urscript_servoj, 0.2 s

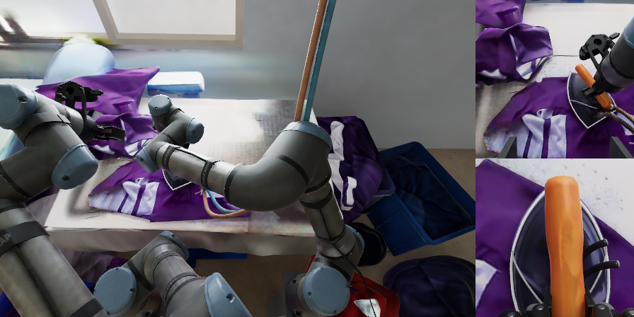R joints -35 -124 -78 -68 90 27, 511 209 117, 1 0 -100, 47 -88 0, 29. L joints -45 -52 -111 -86 70 42, 372 337 424, 48 -1 -88, -2 -100 0, 87. Camera -82 -28 992, 56 -2 -83, -1 -100 2
servoj([-0.6075, -2.1594, -1.3676, -1.1786, 1.5710, 0.4628]) # right
rq_move(169) # right
servoj([-0.7881, -0.9090, -1.9449, -1.4968, 1.2137, 0.7306]) # left
rq_move(1) # left

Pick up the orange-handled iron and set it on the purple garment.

servoj([-0.6070, -2.1704, -1.3661, -1.1814, 1.5726, 0.4633]) # right
rq_move(75) # right
